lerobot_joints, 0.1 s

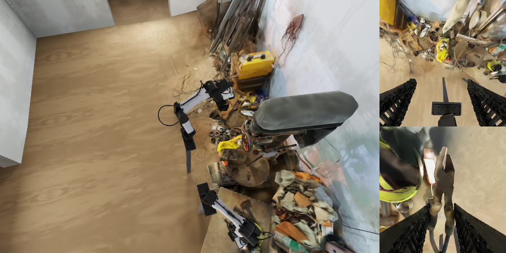R joints -56 176 72 25 3 20, 171 -519 -120, 4 -19 -98, -97 -23 0, 46. L joints 12 76 98 -84 6 9, 271 283 539, 47 0 -88, 2 -100 1, 94. Camera -166 -408 1599, 13 48 -87, 96 -27 0
{"right_j1.pos": -55.6, "right_j2.pos": 175.8, "right_j3.pos": 71.9, "right_j4.pos": 24.7, "right_j5.pos": 3.1, "right_j6.pos": 20.3, "right_grip.pos": 49, "left_j1.pos": 12.5, "left_j2.pos": 76.3, "left_j3.pos": 98.4, "left_j4.pos": -84.4, "left_j5.pos": 6.1, "left_j6.pos": 9.4, "left_grip.pos": 100}

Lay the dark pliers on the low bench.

{"right_j1.pos": -60.0, "right_j2.pos": 181.2, "right_j3.pos": 78.0, "right_j4.pos": 26.3, "right_j5.pos": 4.2, "right_j6.pos": 20.7, "right_grip.pos": 0, "left_j1.pos": 12.5, "left_j2.pos": 76.3, "left_j3.pos": 98.4, "left_j4.pos": -84.4, "left_j5.pos": 6.1, "left_j6.pos": 9.4, "left_grip.pos": 100}
